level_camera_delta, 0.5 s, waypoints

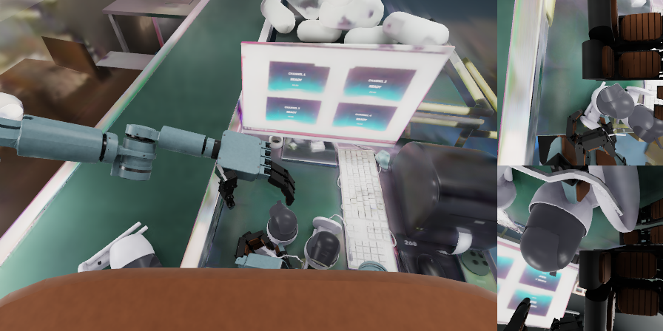R 43 643 234, 32 26 91, 94 1 -33, 58, tips -74 -68 112, -86 -136 118, -63 -148 116, -14 -81 61, 5 -91 52. L 0 497 296, -21 97 -11, 93 23 29, 124, tips -79 55 118, -108 193 102, -84 207 97, -12 82 61, 8 91 52. Base. Camera 689, -1 79 62, 100 1 0

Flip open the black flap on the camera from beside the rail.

R505496485501500500533t499507504i490480500m490480499r500500501l500500501 L496500501500500500500t500500500i500499500m500500500r500500500l500500500 B500500500
